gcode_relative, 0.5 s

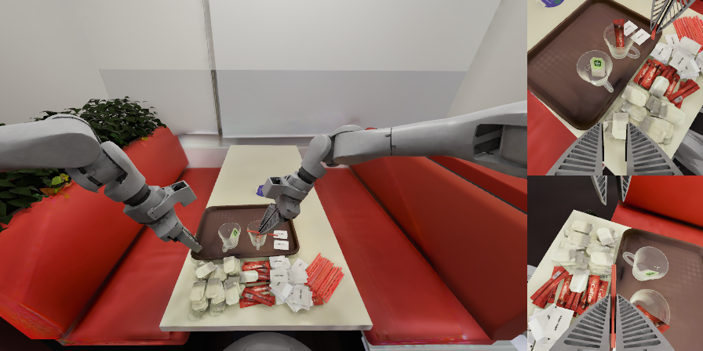R 359 27 147, -3 51 -86, 95 27 13, 5. L 294 235 157, 24 -28 -93, -76 -65 0, 33. Base. Camera -115 25 637, 87 0 -50, 0 -100 1

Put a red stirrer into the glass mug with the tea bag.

T1 G91 G1 X39.6 Y97.3 Z25.6 A13.5 B6.5 C-14.1 S2.7
T2 G91 G1 X0.0 Y0.0 Z0.0 A0.0 B0.0 C0.0 S33.0
